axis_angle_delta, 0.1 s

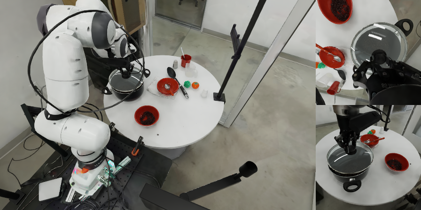R 558 203 184, 1 2 -100, -24 97 2, 46. Camera -122 -382 979, 54 27 -80, 45 -89 0

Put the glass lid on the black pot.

position: 0.6 0.5 1.2; rotation: -0.79 0.36 -0.50 1.5; gripper: 0.6
